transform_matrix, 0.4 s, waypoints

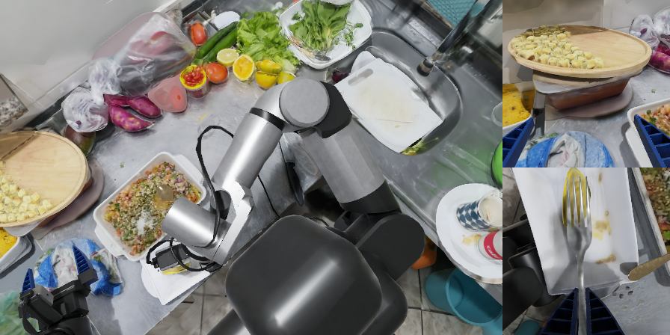R 226 47 118, 5 14 -99, 93 -36 0, 7. L 434 321 163, 93 -24 -28, -25 -97 1, 102. Camera 123 -4 959, 20 -19 -96, -69 -73 0
right matrix: 0.354 0.934 0.054 0.226 0.923 -0.358 0.139 0.047 0.149 0.000 -0.989 0.118; gripper: 0.007
left matrix: 0.275 -0.250 0.928 0.434 -0.066 -0.968 -0.241 0.321 0.959 0.005 -0.283 0.163; gripper: 0.102

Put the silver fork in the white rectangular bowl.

right matrix: 0.342 0.938 0.049 0.218 0.930 -0.346 0.127 0.064 0.136 0.002 -0.991 0.118; gripper: 0.000
